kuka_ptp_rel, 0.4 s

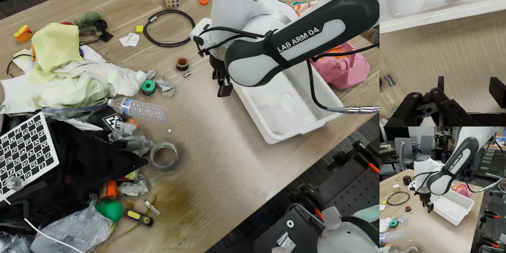R joints 9 29 8 -115 -12 146 -44, 587 173 145, 4 -3 -100, -94 35 -5, 60. Camera 245 499 794, 38 -25 -89, -55 -84 0

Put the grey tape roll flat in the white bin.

PTP_REL {A1 3.53, A2 1.41, A3 0.61, A4 0.66, A5 0.06, A6 0.13, A7 5.31}
GRIP(60.5)
